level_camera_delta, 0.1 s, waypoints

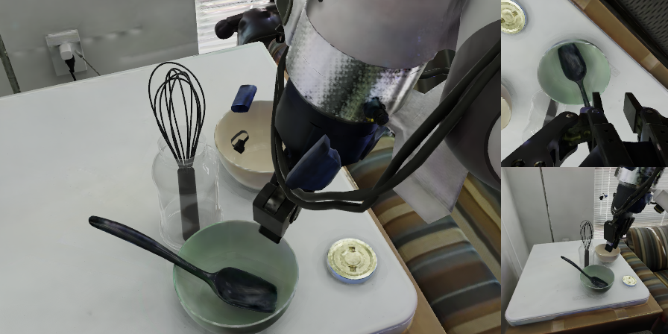R 28 429 334, -22 97 5, -50 -7 -86, 28. Camera 683, 0 74 68, 100 0 0

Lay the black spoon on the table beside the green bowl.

R477541523504486505500
